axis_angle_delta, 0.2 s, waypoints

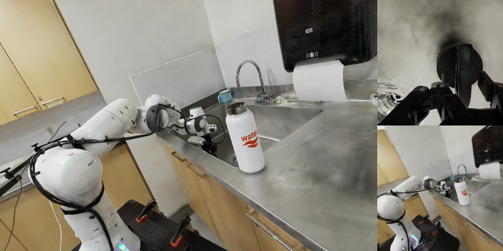R 744 161 51, 1 0 -100, 17 99 1, 43. Camera -63 -576 659, 66 69 -31, 60 -73 -33

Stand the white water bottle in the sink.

position: -1.6 -1.8 9.3; rotation: -0.55 0.71 -0.44 0.9; gripper: 8.8
